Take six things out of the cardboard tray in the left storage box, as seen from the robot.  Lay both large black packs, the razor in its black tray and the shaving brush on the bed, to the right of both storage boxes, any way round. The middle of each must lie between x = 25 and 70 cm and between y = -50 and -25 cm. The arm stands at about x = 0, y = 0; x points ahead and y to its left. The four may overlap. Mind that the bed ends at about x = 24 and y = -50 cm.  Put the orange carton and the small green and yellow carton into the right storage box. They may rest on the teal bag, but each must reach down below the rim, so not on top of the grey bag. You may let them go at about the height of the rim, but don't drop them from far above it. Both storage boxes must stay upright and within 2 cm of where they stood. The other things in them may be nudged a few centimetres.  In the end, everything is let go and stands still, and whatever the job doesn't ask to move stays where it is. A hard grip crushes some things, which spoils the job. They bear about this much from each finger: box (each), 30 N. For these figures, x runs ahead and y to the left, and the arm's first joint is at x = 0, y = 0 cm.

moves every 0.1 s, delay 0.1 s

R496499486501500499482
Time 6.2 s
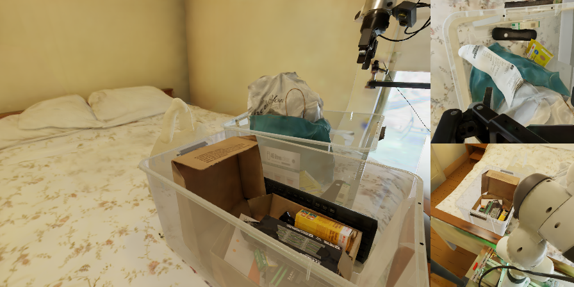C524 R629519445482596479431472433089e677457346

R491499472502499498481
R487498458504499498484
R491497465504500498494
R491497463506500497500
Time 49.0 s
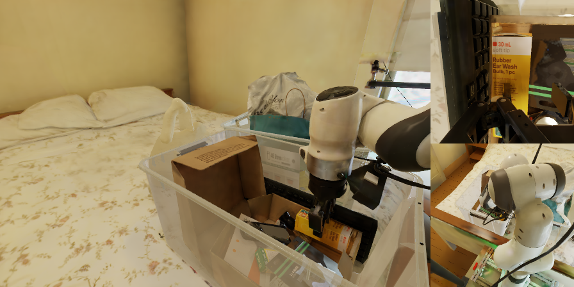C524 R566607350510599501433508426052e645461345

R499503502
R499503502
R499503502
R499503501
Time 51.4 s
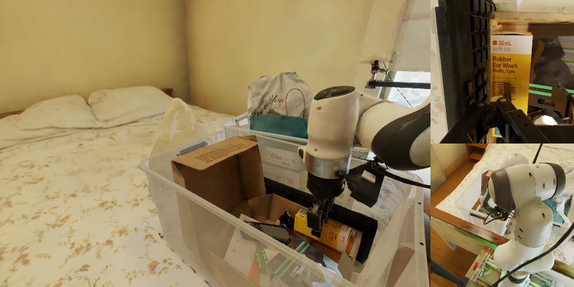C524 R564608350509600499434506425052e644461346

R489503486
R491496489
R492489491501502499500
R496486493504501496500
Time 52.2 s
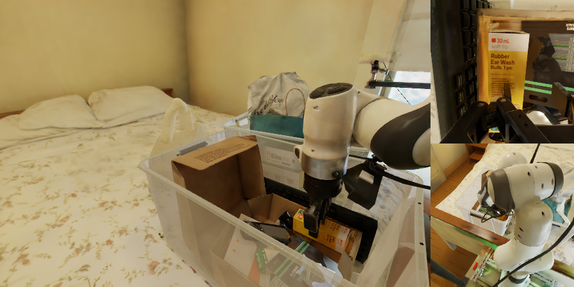C524 R562605348512599503435510425052e643462345

R509485504511500491500
R508486505511500492500
R506487504509501494500
R504488503507501495500
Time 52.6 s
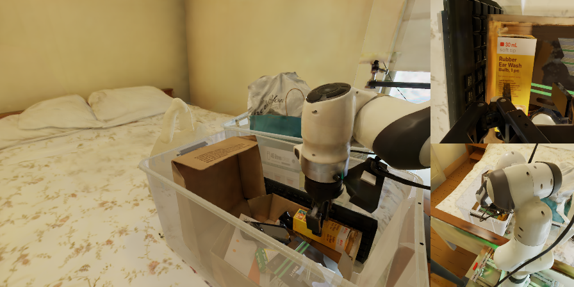C524 R564604349518598509437519425052e642462345

R502488502506501496500
R502488502506501497500
R501488502506501497500
R502488502506501497500
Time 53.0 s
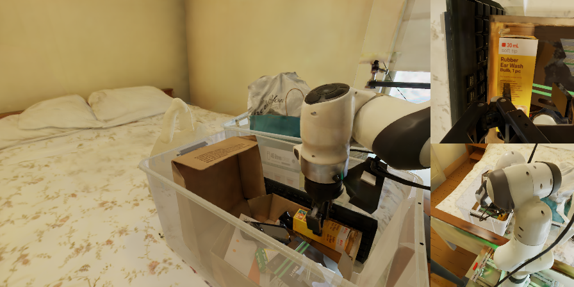C524 R564604349520598510437520425052e642462344

R502490501505501498500
R503492500503501498500
R504495500
R504497501
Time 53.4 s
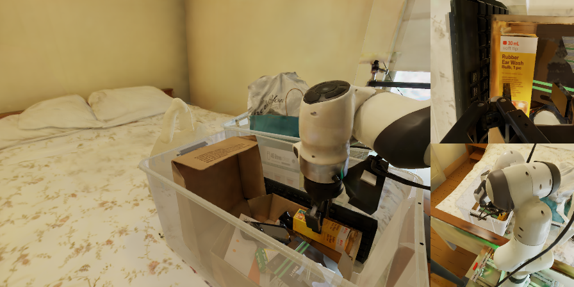C524 R564602349522597514437525427052e642462344

R503498501
R502498501
R502499501
hold
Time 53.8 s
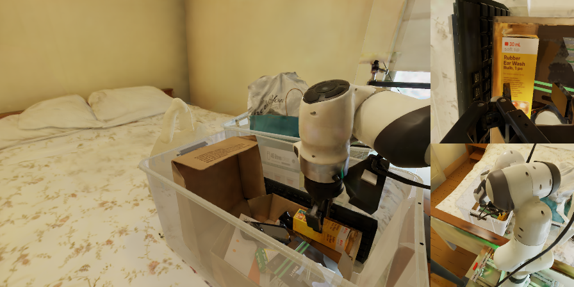C524 R564601349522596514437525427052e642462344

hold
R502500500
R502501500
hold
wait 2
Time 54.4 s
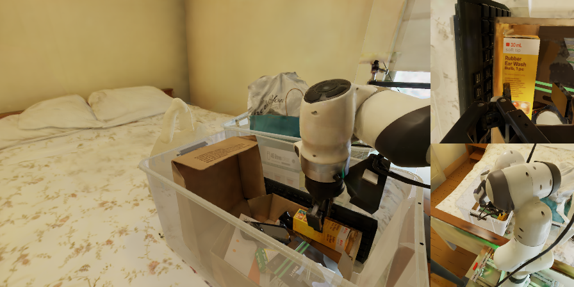C524 R565601350522596514437526427052e643462344

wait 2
R504505504499502501500
R508509508497504502500
R507509508497503502500
R505513505497503502500
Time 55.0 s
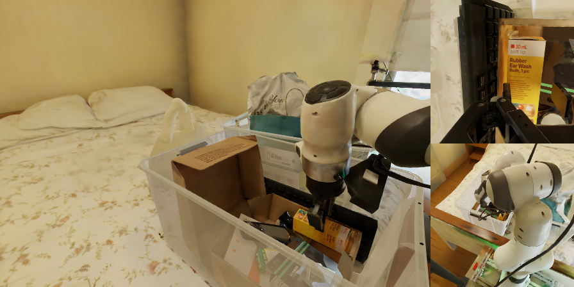C524 R567602351523596514436526428052e643462344

R502514501497502502500
R500515499497501502500
R498515499497501502500
R496516500497501502500
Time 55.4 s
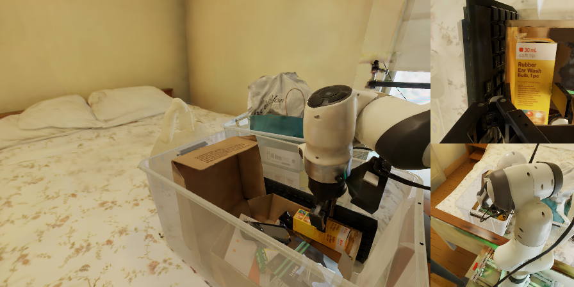C524 R569605352523597513434525429052e643462345

R494517500497501503500
R493517501498501503500
R493517501498501502500
R493516502
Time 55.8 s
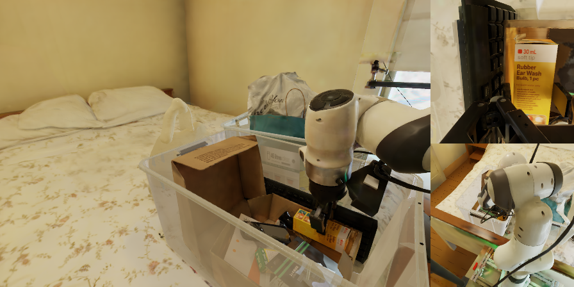C524 R569607352521597512434523429052e643462345

R493514502
R493514502
R493514502
R493514502
R494514502
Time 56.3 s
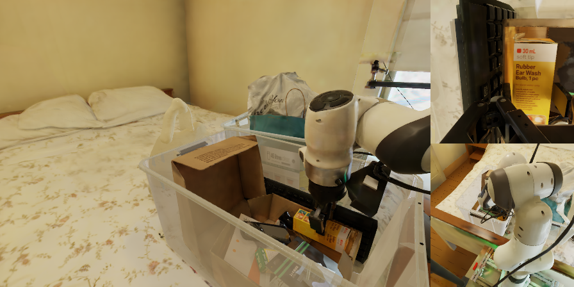C524 R569607352521597512434523429052e642462345

R495514502
R495514502
R495514502
R495514502
R495514502
R495514502
R495514502
R495514502
R495514502
R494507502499501502500
R492499501
R492500500
R493500499
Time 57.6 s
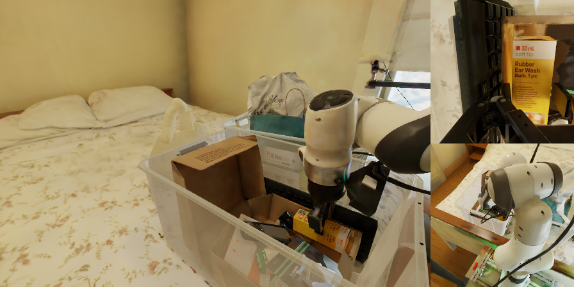C524 R568607353520597511433522429052e642462345

R494501498
R495502498
R495504498
R495506497
R495506497
R495506498
R495506498
R495505498
R496504498
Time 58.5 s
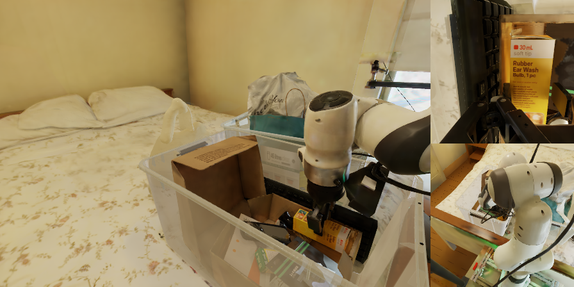C524 R567608353519598511433521429052e642462346

R496504499
R496503499
R497502499
R497501499
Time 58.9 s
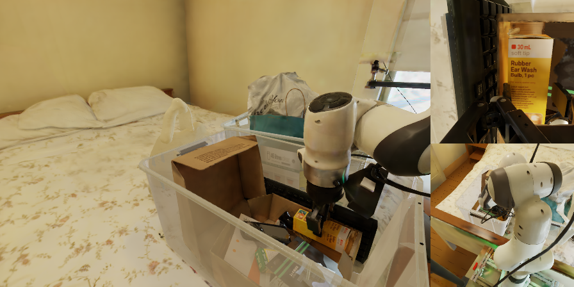C524 R567609352519598511433521429052e641463346

R498500499
hold
hold
hold
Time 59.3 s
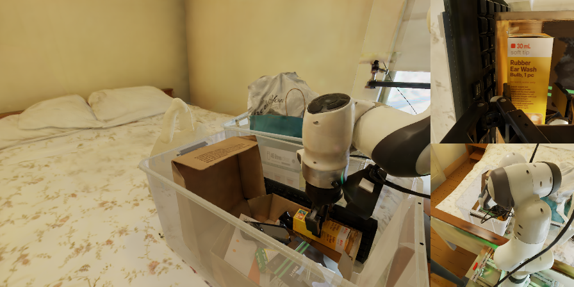C524 R567609352519598511432521429052e640463346

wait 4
R501502500500500499500
R501504500
R501506500
R500507500
R499505500
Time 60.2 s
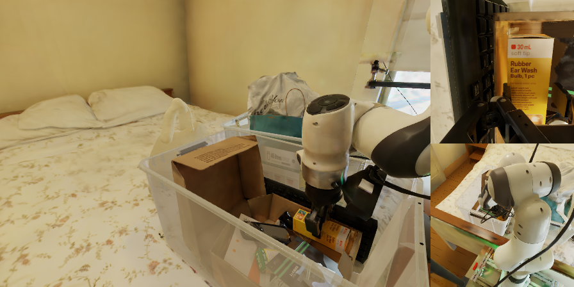C524 R567610352519598510432521429052e640463346

R498504500
R498502501
R498502501
R499501501
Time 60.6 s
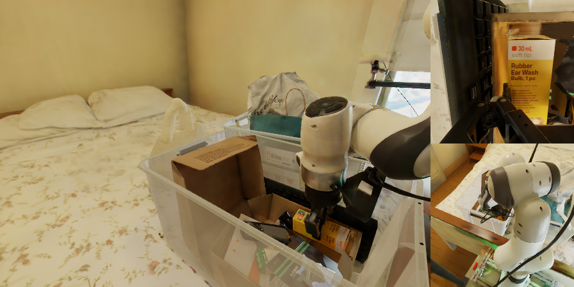C524 R567610352520598510432521429052e639464346

R499501502
R499501502
R499501502
hold
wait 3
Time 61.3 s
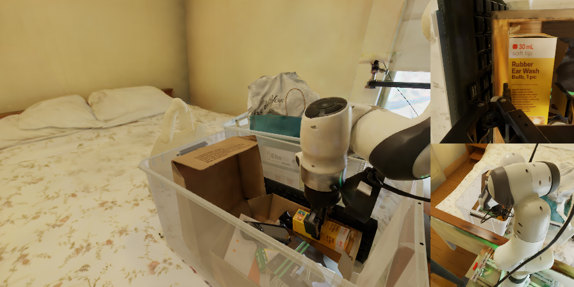C524 R566611352520598510433521429052e639464346

hold
R500500500500500500489
R500500500500500500489
R500500500500500500491
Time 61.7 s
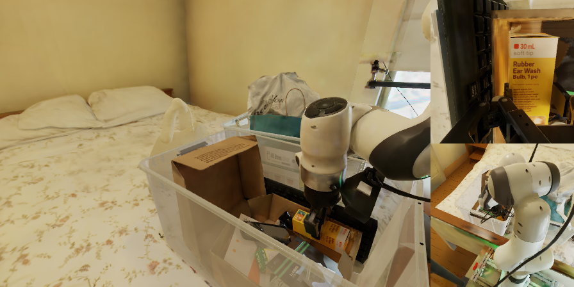C524 R566611352519598511433521429045e639464346

hold
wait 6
R498491499
R496482499500500501500
R495470498
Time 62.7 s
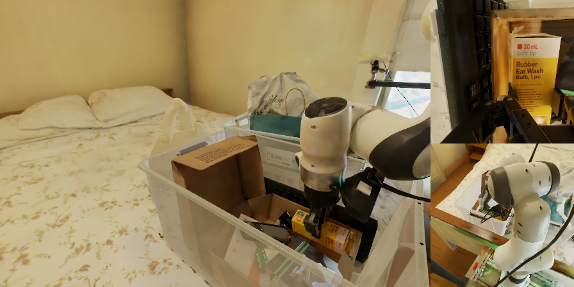C524 R566611352519598511433521429041e639464346

R496459496
R500447493
R503439489499500497500
R506451489498499497500
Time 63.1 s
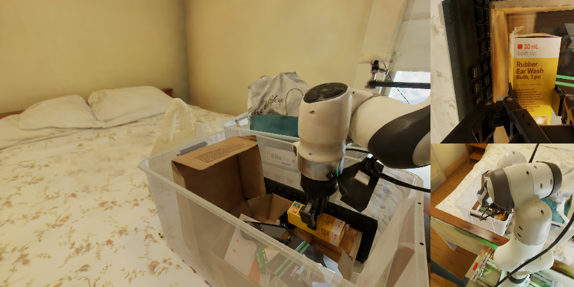C524 R562602353517598512432521430041e642462345

R508467490497499498500
R510483492497499498500
R511492493497499497500
R511495493497499497500
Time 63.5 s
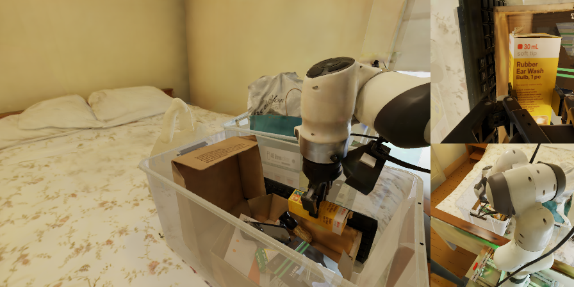C524 R561593352517598513431521430041e648460342

R510495493497499497500
R508494494497499498500
R506494497
R503495500
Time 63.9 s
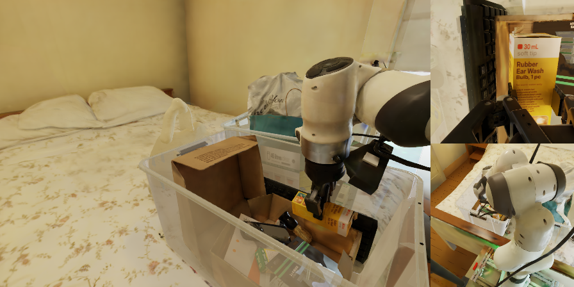C524 R563593350520598510433521429041e649460342

R502497501
R502499501
hold
hold
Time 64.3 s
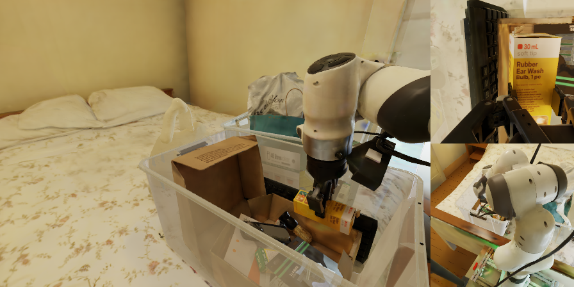C524 R564592350520598510433521429041e650459342

hold
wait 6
R495476501501500503500
R491452503501501506500
R492429505502502508500
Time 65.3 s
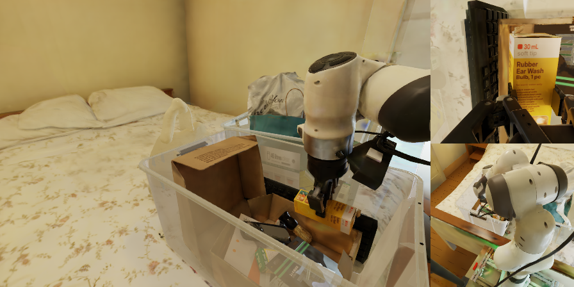C524 R564590350519598510432520429041e652459341

R496415507502504508500
R503411509502506507500
R508413511501507506500
R513419516500510506500
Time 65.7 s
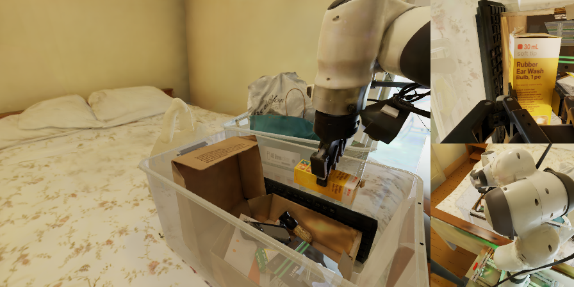C524 R562567352511599511428516433041e666457336

R517423521500512505500
R522429528499516505500
R526433533499519504500
R530443537499523504500
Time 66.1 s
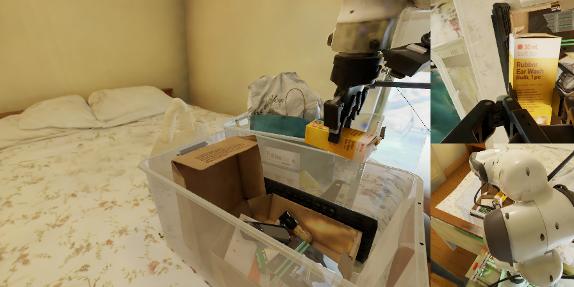C524 R567544357506599511420511442041e680457332

R533451540499526503500
R533463539499526502500
R531472537499525502500
R524480531499521501500
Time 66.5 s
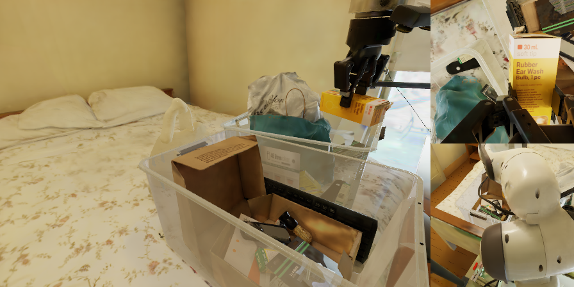C524 R578529369505599509408508461041e689459328

R524486531499522501500
R525489533499523500500
R523491530499520500500
R525494533499521500500
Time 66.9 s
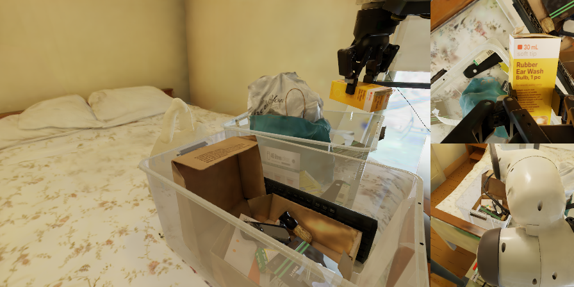C524 R585525378505600507402506480041e692461325

R527496536500522500500
R524498533500520500500
R527504535500521499500
R529509536500521498500
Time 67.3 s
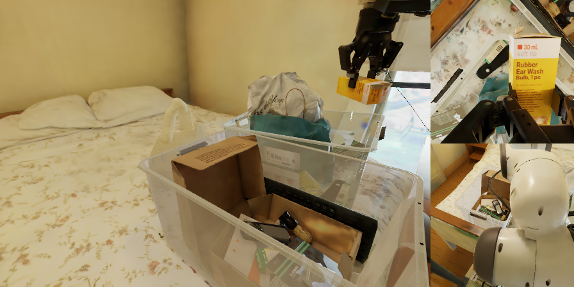C524 R592524387505600505400505499041e693461323

R529511535500520498500
R529518536500519498500
R528523536501519497500
R528529537502519497500
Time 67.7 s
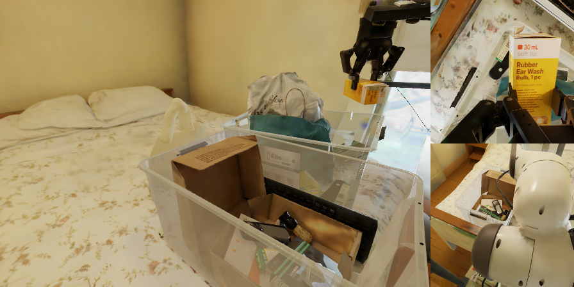C524 R600527395506600501402506517041e692461322

R519524531502514498500
R516529530502512498500
R514533529502511498500
R515540531502512497500
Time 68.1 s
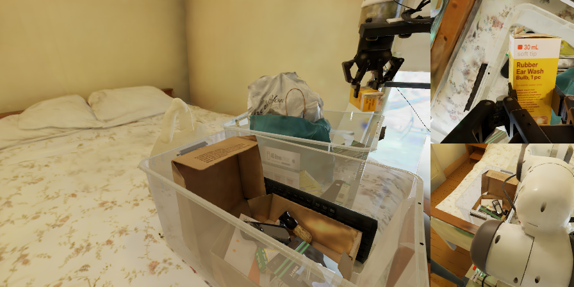C524 R607534401507600499405507530041e691461322

R513536528502510497500
R512539527502508497500
R510541527502507497500
R510546527502507497500
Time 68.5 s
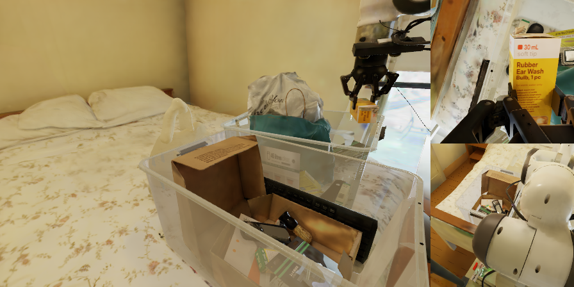C524 R611545406508600497407509537041e689460323

R509539524502506497500
R507541524502505497500
R505543524503504498500
R504546524503503498500
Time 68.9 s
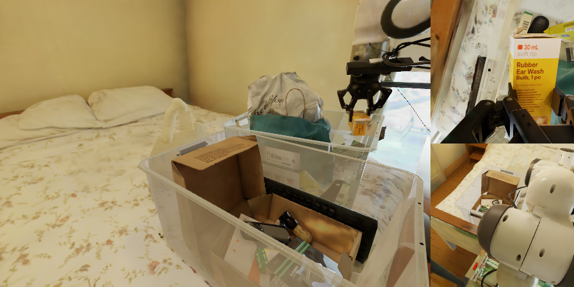C524 R613556410509599496409510541041e685459327

R504541521503502498500
R502537520503501498500
R500532519503500499500
R500528518503500499500
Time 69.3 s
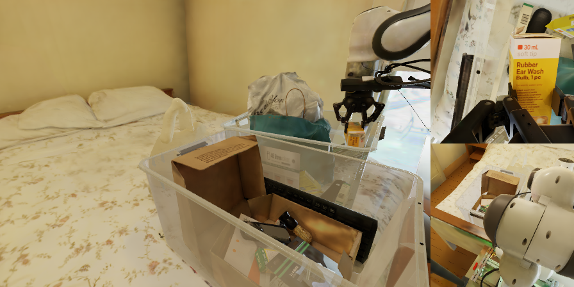C524 R614567413509600496410510542041e682458331

R500525516503500499500
R501522516503499499500
R501519515503499499500
R501517514503499499500
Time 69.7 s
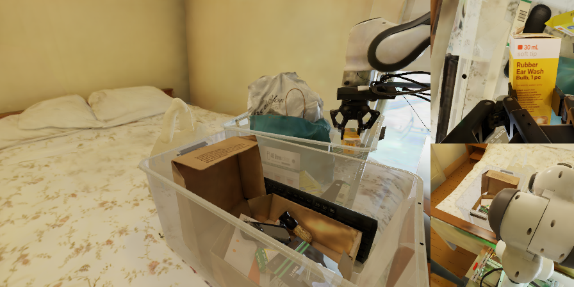C524 R613573415509600497410509542041e679457334

R501516514503499499500
R502515513503499498500
R502515513503499498500
R502513513503499499500
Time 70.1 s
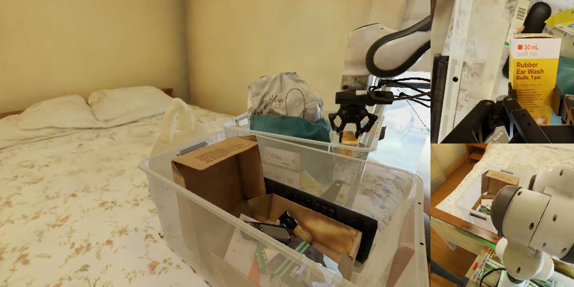C524 R613576416508600498410509542041e678457335

R501511512
R502508511
R502506511502499498513
R502506511502499498513
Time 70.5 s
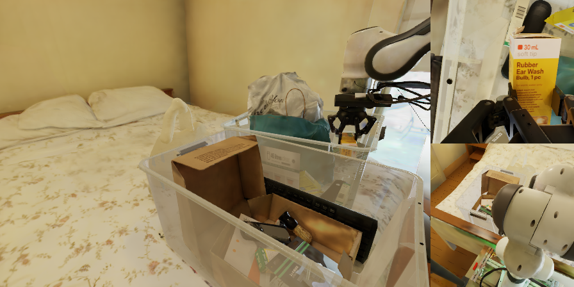C524 R613578416508600498410508542042e677457336

R502506511502499498511
R501505509
R499504506
R498502503
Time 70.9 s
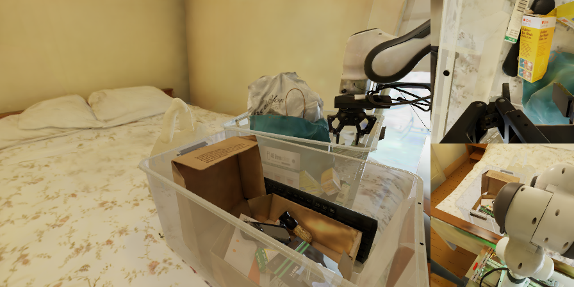C524 R614579418510600500409509541054e676457337

R497499501
R497498500
R498498500
hold
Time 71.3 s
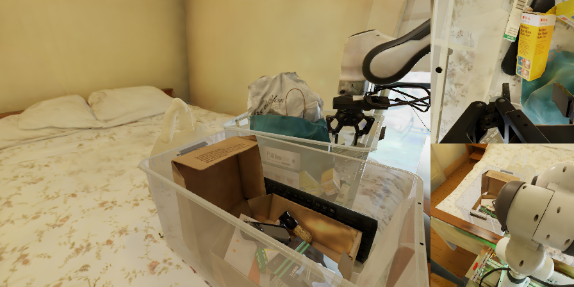C524 R614579419510600500409509541054e675457339

hold
hold
hold
hold
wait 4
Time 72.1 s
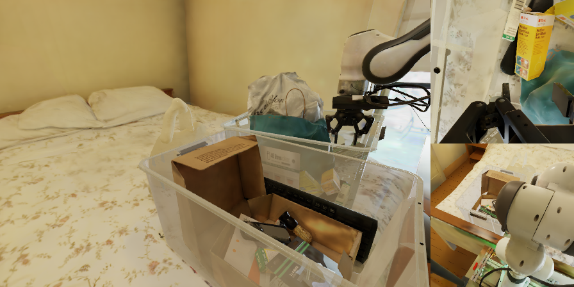C524 R613579419510600500409509542054e675457339

hold
hold
hold
hold
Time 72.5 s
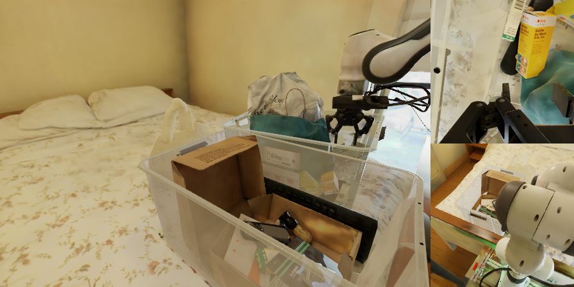C524 R613579419510600500409509542054e675457339

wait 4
R493476503502498501500
R486452507503496502500
R479430504504492502500
R475418499504487502500
